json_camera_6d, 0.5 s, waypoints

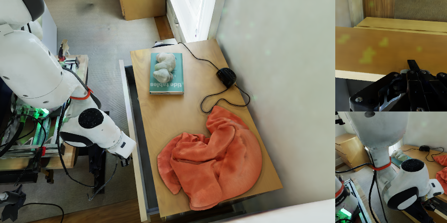R -161 194 905, 18 52 84, -23 -80 55, 1. Camera 843, 1 -48 -88
{"arm": {"position": [-0.161, 0.194, 0.905], "rotation": [-0.956, 0.293, 0.023, -0.232, -0.803, 0.548], "gripper": 0.001}}

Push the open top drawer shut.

{"arm": {"position": [-0.111, 0.189, 0.915], "rotation": [-0.924, 0.355, 0.145, -0.220, -0.800, 0.558], "gripper": 0.000}}
